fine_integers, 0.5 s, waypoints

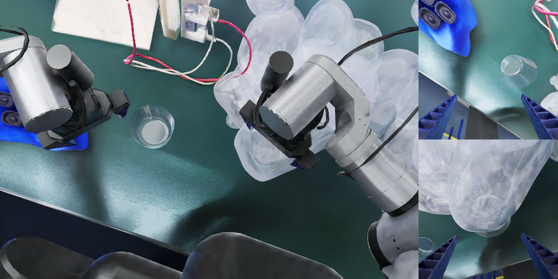R 359 -17 121, -1 0 -100, -37 -93 0, 103. L 265 309 174, 6 -6 -100, 74 -66 8, 103. Camera 136 37 1108, 19 7 -98, 34 -94 0
35885,-1682,12085,-30840,5931,105,10340,26455,30906,17357,27939,12546,495,10251

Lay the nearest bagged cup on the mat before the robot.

36119,-1699,6624,-30847,5841,37,10340,26470,30894,17370,27938,12536,501,10335
